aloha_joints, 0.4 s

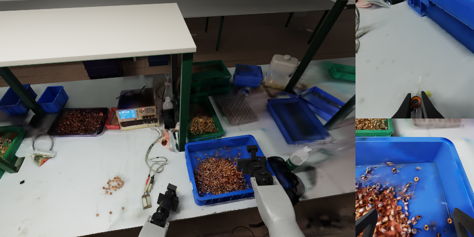R joints 5 -8 0 84 0 -28 0, 597 -299 155, 78 -8 -62, 1 -99 14, 89. L joints -11 4 -14 -69 -5 -1 4, 483 85 23, 80 -29 -52, -37 -93 -5, 11. Torso joints -79. Base. Camera 158 61 976, 66 0 -75, 0 -100 0
[-0.186, 0.069, -0.253, -1.202, -0.089, -0.024, 0.076, 0.13, 0.079, -0.139, 0.001, 1.464, 0.004, -0.494, -0.007, 0.99, -0.079, 0.000, 0.000, 0.000]

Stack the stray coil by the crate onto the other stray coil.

[-0.186, 0.073, -0.252, -1.201, -0.084, -0.024, 0.076, 0.10, 0.079, -0.139, 0.001, 1.464, 0.004, -0.494, -0.007, 0.99, -0.079, 0.000, 0.000, 0.000]
